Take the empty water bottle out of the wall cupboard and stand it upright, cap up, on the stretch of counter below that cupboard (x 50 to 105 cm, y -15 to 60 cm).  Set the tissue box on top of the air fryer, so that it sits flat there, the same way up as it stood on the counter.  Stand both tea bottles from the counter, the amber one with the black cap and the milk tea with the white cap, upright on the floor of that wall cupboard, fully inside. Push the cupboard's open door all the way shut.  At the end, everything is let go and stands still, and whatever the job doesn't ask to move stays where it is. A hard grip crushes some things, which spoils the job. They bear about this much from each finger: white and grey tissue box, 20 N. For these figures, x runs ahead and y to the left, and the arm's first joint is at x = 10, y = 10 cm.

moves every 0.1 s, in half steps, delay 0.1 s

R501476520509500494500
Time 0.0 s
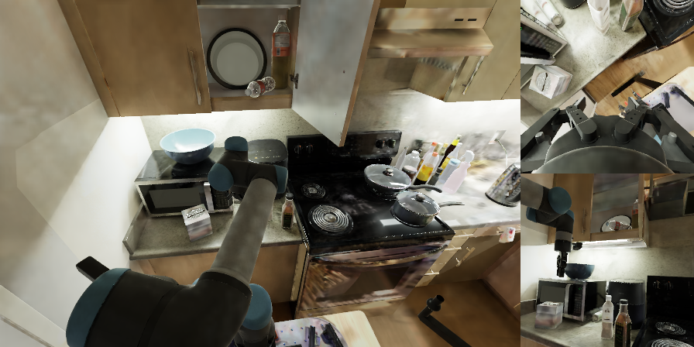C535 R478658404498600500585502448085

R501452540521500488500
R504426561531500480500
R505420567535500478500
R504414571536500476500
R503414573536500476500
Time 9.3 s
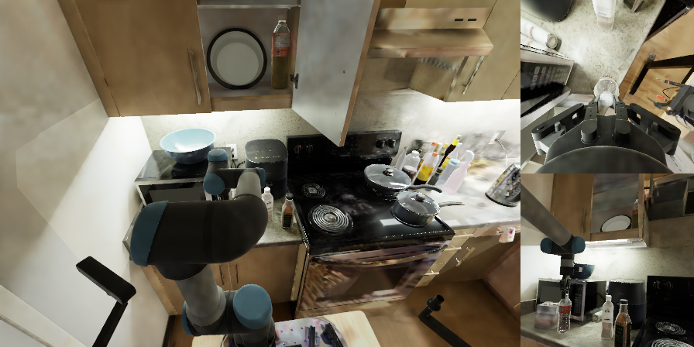C535 R457686432500600500554500416027

R500506500500500500540
R501502498500500500540
R501502498500500500540
R500474500500500500538
R500444500500500500527
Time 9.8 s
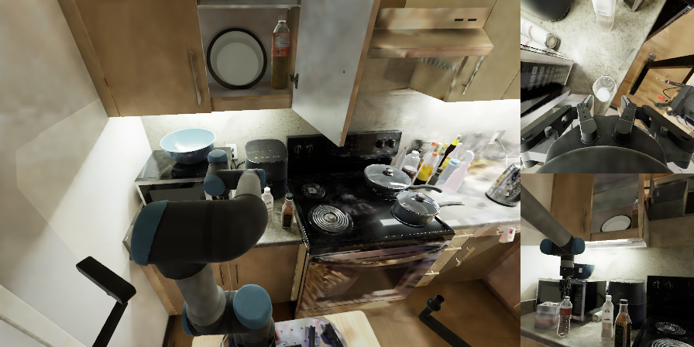C535 R457687432500600500554500416064

R500422500500500500515
R500420500
R499448502
R499474502
hold
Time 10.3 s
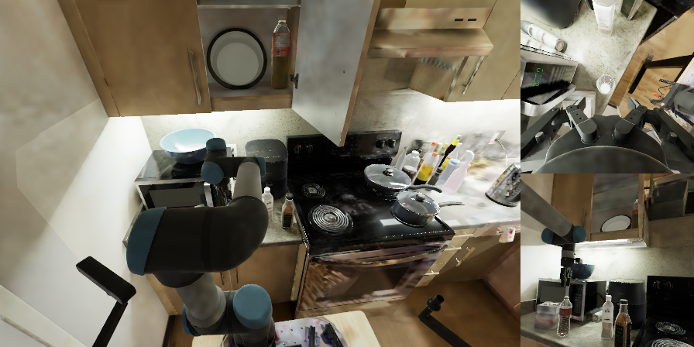C535 R457673432501600500554499416085

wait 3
R482512505
R434544515500504500500
R370586519500508500500
R328618509499510502500
R329622493499508502500
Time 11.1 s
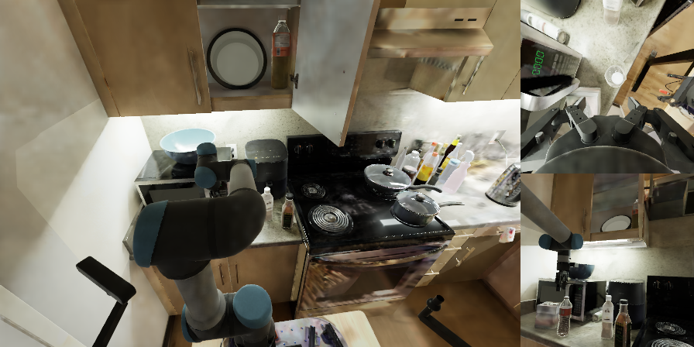C535 R442682435500600501551500414085

R375594486497506500500
R439548489
R485516494
R501504498
R501504498
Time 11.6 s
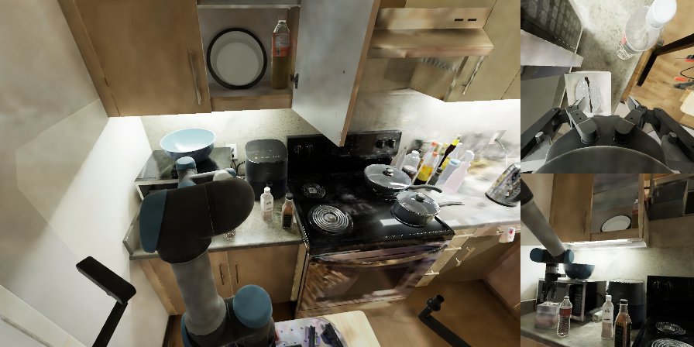C535 R422696433500600500548500412085

R500504500
R500504500
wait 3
R500512500500500500464
R497520500500500500464
R496528499500498500465
R496530499500498500480
R498532499500498500494
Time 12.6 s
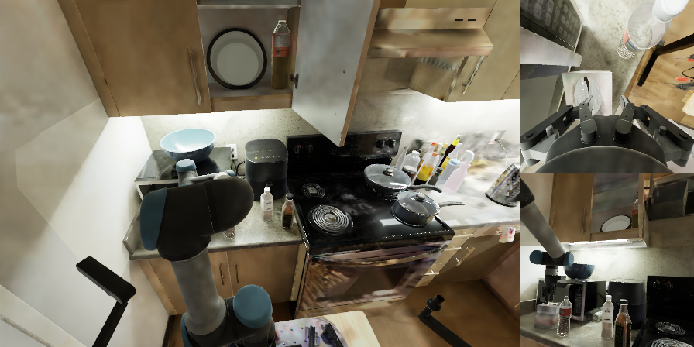C535 R422699433500600500548500413051

R498532499
R498532499
R498532499
R500530500500500500491
R500530497500500500491
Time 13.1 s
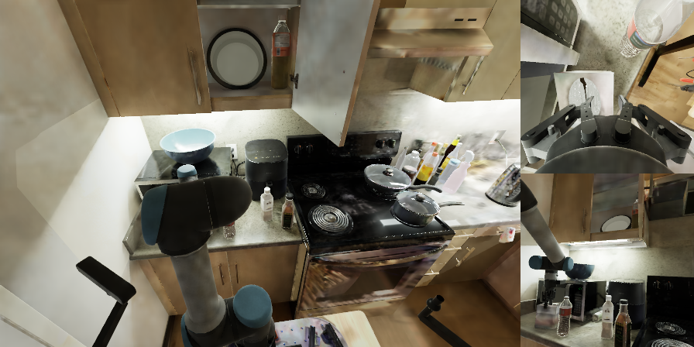C535 R421706434500600500549500413048

R500526497500500500492
R500524497
R500512500498500499478
R501506498498500499478
R500502500498500499479
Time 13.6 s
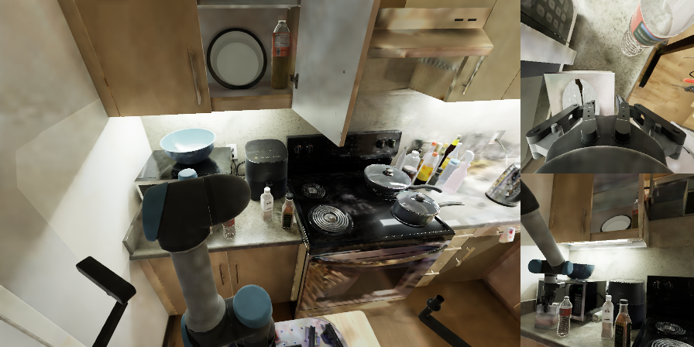C535 R421711433500600500549500413031

R500502500500500500492
R500472500
R500442500
R499416494504504501500
R498410489506506502500
